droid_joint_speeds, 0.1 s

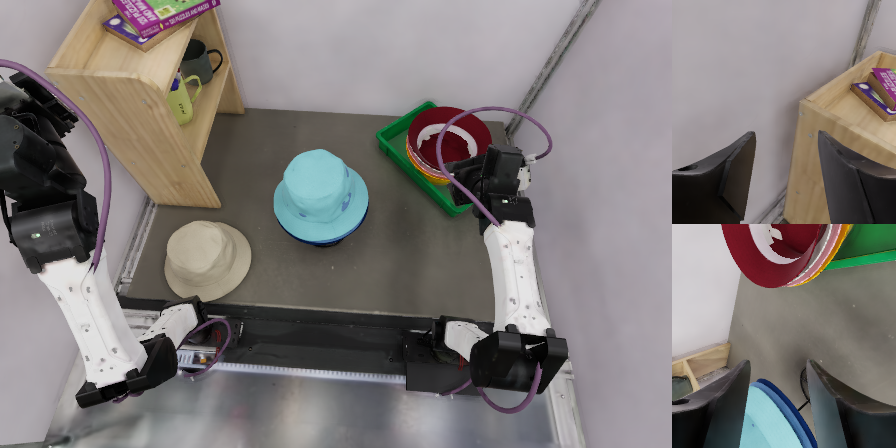R joints -3 66 65 -36 -2 69, 350 -285 266, 79 -1 -61, -58 -33 -75, 45. L joints 20 56 99 -30 -21 -1, 216 451 570, 73 66 19, 66 -75 9, 50. Camera -164 -47 958, 47 3 -88, 7 -100 0

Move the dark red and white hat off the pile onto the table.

[-0.02, 0.74, 0.37, -0.11, 0.10, 0.67, 0.48, 0.00, 0.00, 0.00, 0.00, 0.00, 0.00, 0.42]
